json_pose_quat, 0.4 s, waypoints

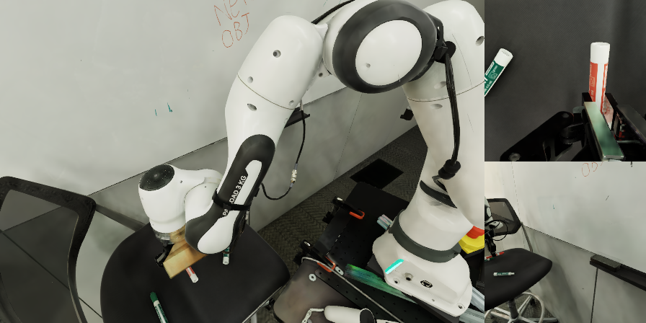R 436 397 -26, 0 0 -100, 17 98 0, 17. Camera 93 528 653, 51 -55 -67, -74 -68 0
{"arm": {"position": [0.436, 0.397, -0.026], "rotation": [0.002, -0.087, -0.996, 0.000], "gripper": 0.017}}

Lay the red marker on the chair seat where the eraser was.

{"arm": {"position": [0.442, 0.415, -0.076], "rotation": [0.000, -0.097, -0.995, 0.000], "gripper": 0.000}}
